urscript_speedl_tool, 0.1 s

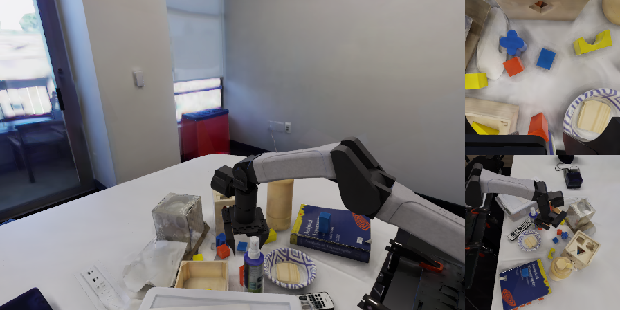R 28 521 599, -3 97 24, 99 -1 15, 64. Camera 619, -1 37 93, 100 2 0

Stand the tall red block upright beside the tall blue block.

speedl(in_tool([0.003, 0.000, -0.005, 0.00, 0.05, 0.00]), a=5)
rq_move(37)
